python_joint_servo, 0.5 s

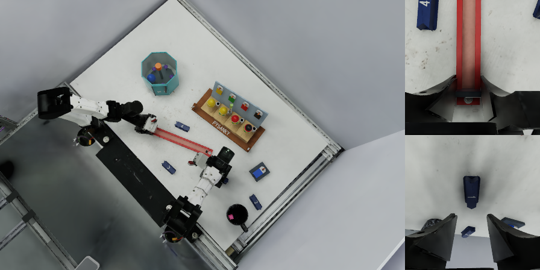R joints 11 91 58 -58 1 -93, 266 -291 63, 0 0 -100, 97 26 0, 51. L joints -35 74 16 14 23 20, 193 100 19, 31 -70 -64, -91 -41 1, 40. Camera 116 -321 1487, 15 16 -98, 72 -70 0
right.servo_j([0.188, 1.584, 1.005, -1.004, 0.010, -1.629])
right.gripper.move(0.051)
left.servo_j([-0.619, 1.296, 0.284, 0.247, 0.406, 0.345])
left.gripper.move(0.040)

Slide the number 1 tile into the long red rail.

right.servo_j([0.186, 1.618, 0.940, -0.902, 0.008, -1.628])
left.gripper.move(0.000)
